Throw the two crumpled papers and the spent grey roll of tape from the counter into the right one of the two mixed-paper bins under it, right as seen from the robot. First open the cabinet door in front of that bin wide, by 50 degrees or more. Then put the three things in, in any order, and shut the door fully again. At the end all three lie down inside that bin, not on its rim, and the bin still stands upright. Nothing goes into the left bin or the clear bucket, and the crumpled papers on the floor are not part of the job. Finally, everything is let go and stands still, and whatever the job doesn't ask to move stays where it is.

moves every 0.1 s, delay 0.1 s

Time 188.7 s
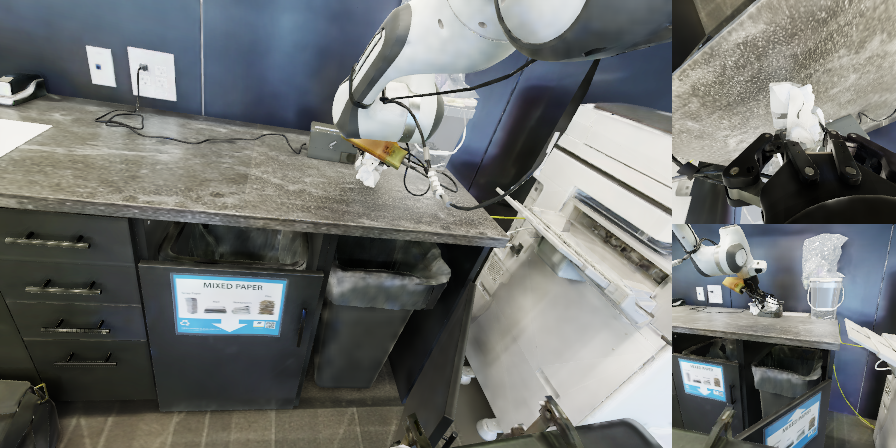C532 R533582456501585553409478536042e544482317

R499502501
R499502501
R499502501
R499502501
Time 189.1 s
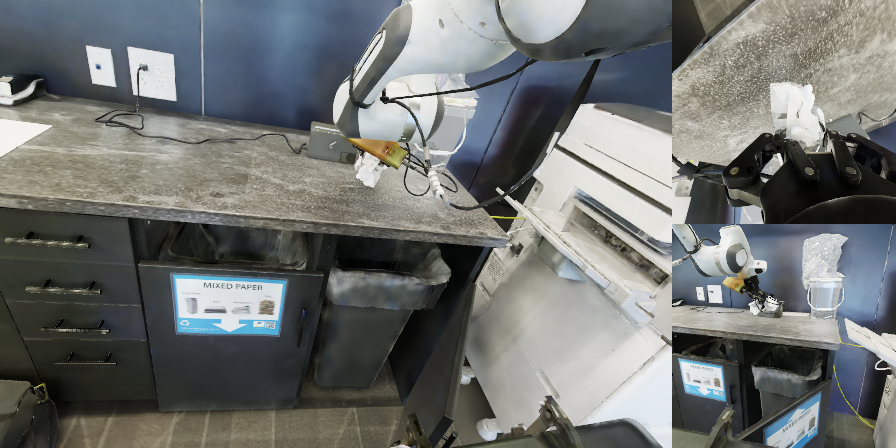C532 R532582456501585553409478536042e545483318

hold
hold
hold
R503503490502500500490
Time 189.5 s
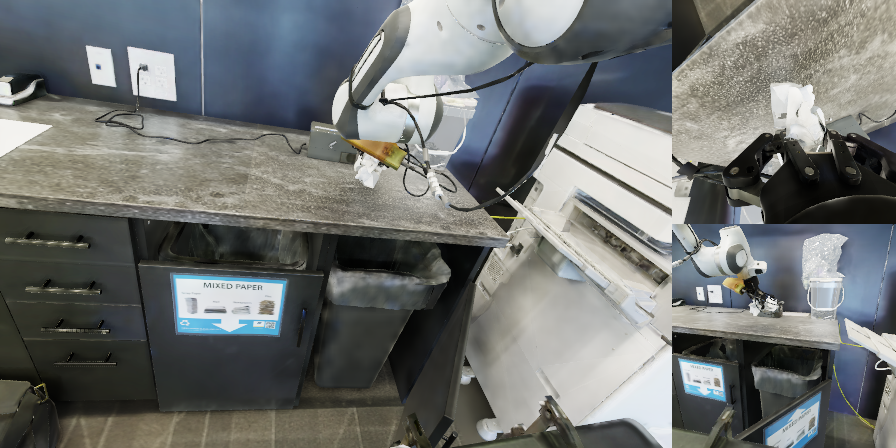C532 R532583456501585553409479536042e544483318

R506506480503499499490
R509510467505498499490
R512511455505497498490
R512509445506497498490
R512505440506497498490
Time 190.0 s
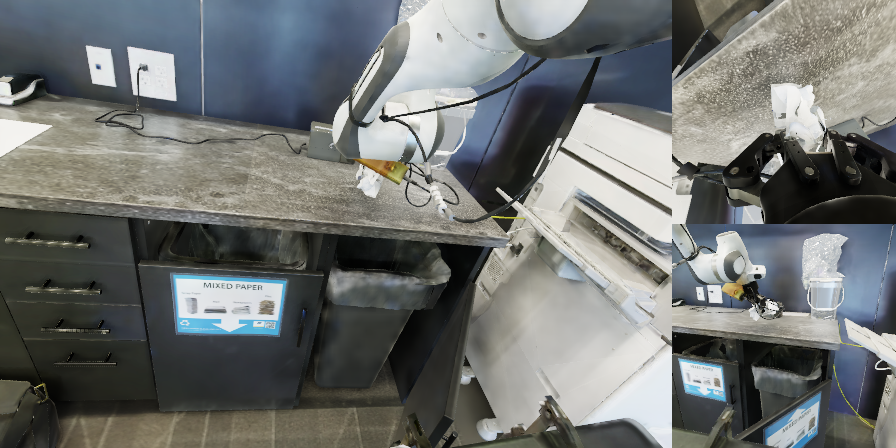C532 R535587452502582557408479534042e544482317

R513503437506497499490
R514503436505497499490
R516503437505497498490
R517502438506497497490
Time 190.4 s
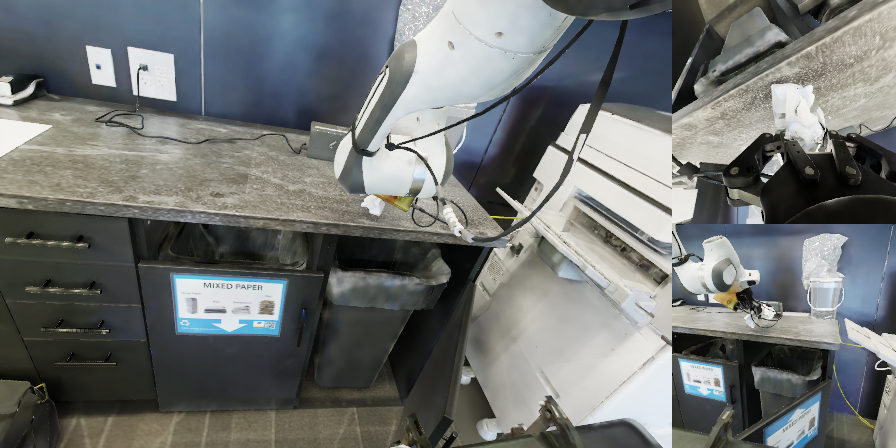C532 R537592438502578562407479529041e545477313

R517503438506497497490
R516504438506497497490
R516504439505497497490
R517504441505497496490
